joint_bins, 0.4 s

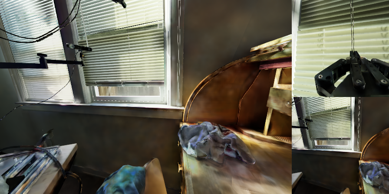R joints 22 -9 22 -88 6 140 -3, 466 485 771, 61 64 -48, -72 69 0, 5. Camera 409 -276 316, 21 96 -20, 97 -22 -6

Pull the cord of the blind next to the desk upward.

126 155 131 184 105 127 141 0
